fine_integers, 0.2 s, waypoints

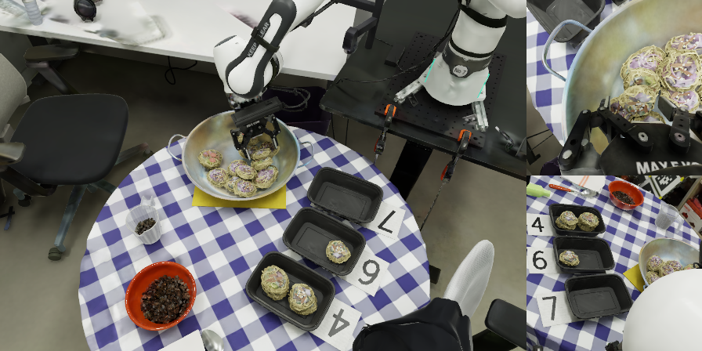R 366 -423 45, 20 43 -88, 76 -63 -14, 82. Camera 1042 -60 958, -53 -28 -80, -47 88 0
36574,-42282,4531,-25279,-11370,-5266,8248

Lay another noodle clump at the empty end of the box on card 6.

37002,-42544,3929,-25542,-11107,-5357,8265
